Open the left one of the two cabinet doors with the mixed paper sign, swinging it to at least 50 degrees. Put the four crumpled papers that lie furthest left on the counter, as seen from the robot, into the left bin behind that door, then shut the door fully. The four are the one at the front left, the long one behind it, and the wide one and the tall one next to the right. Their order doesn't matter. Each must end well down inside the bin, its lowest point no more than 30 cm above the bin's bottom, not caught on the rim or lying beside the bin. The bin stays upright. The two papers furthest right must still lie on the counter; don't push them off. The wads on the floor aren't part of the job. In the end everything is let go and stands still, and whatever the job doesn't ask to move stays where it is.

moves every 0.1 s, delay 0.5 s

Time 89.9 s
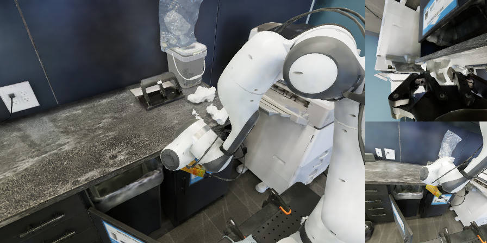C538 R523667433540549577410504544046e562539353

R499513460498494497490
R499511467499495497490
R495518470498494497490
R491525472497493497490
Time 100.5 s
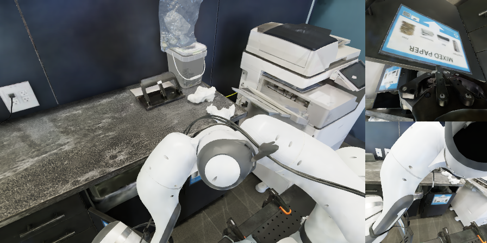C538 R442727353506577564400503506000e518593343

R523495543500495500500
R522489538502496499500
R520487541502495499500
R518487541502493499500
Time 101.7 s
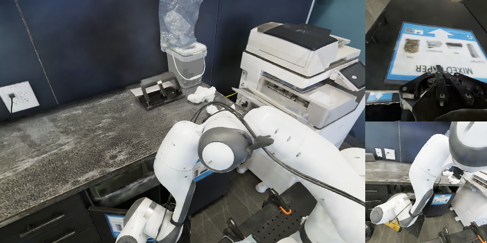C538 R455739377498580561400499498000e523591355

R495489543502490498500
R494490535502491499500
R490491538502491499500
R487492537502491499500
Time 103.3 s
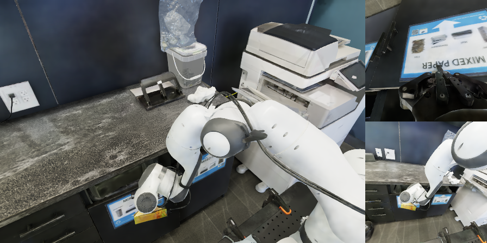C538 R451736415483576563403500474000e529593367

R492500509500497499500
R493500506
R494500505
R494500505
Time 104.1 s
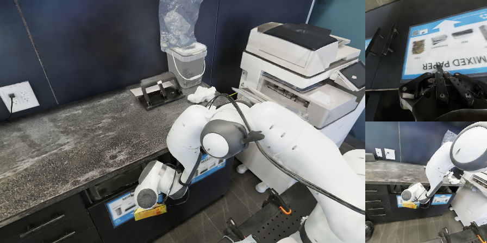C538 R449736418481576563404500472000e529595368

R495497505
R495497505
R502487490500500501540
R509478476500500501540
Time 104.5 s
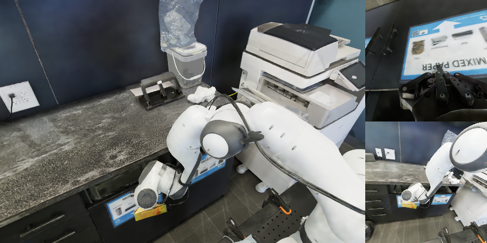C538 R449737418481576562405501470000e529595368

R515464464500501501540
R523452454501501501540
R529442451502502500540
R534436452503502499540
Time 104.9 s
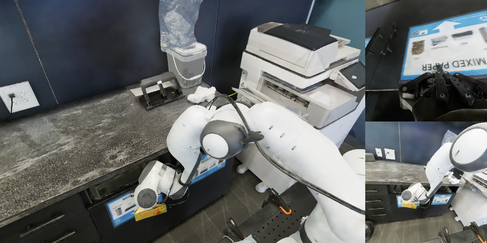C538 R449737417481576562405501470001e529595368

R532448465503503499540
R530462478503503499540
R527477489503504499533
R523487493502504499525
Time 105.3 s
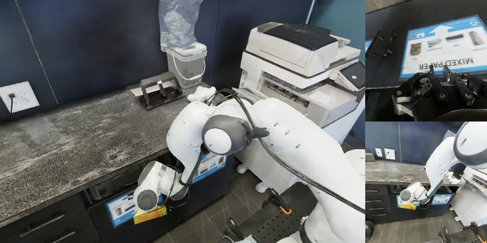C538 R449730408479577560405499468037e530587366

R519491495502504499516
R517491496502504499508
R514492495502503499500
R511493494
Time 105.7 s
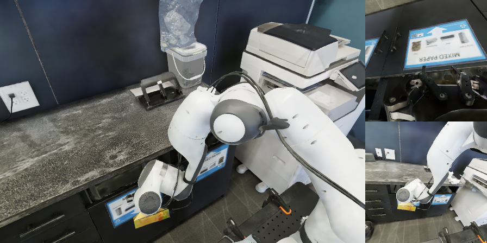C538 R451720401478577560406499467067e532576363

R507496494
R503499496
R500501498
R499502500
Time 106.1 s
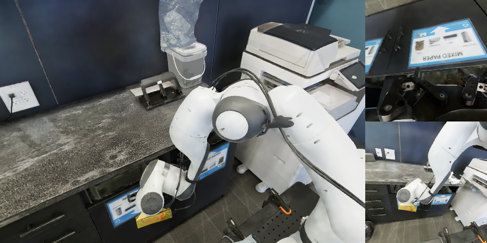C538 R455718401480576562405499469088e533573362

R498503501
R498503501
R498503501
R498503501
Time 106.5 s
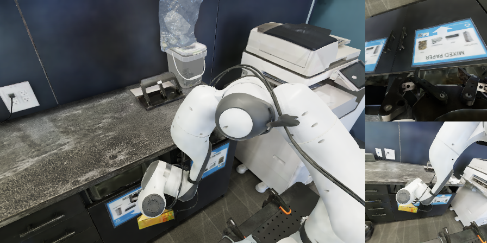C538 R457717399481576563405500470088e533571361

R498503501
R498503501
R498503501
R498503501
R498503501
R498503501
R499502501
R499502501
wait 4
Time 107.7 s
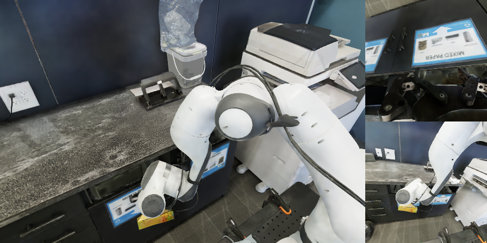C538 R457717399481576563404500470088e533571361

hold
hold
hold
hold
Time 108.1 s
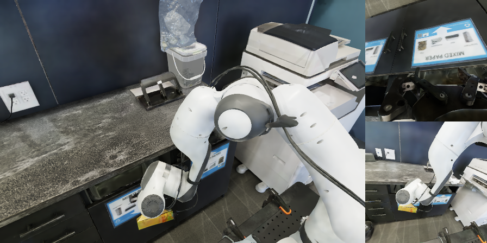C538 R457717400481576563404500471088e533572361

hold
hold
hold
hold
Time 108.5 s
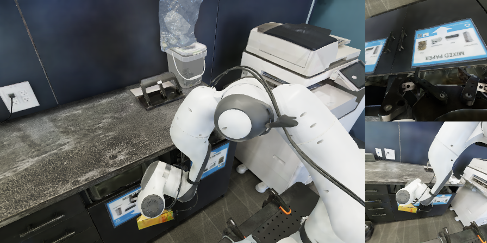C538 R457717400481576563404500470088e533572361

hold
hold
hold
hold
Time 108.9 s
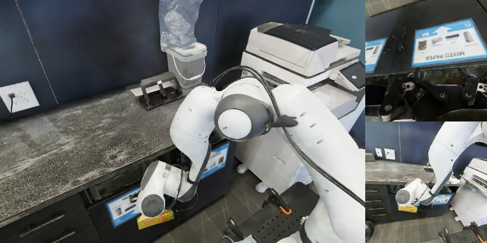C538 R457717400481576563405501470088e533572361

done
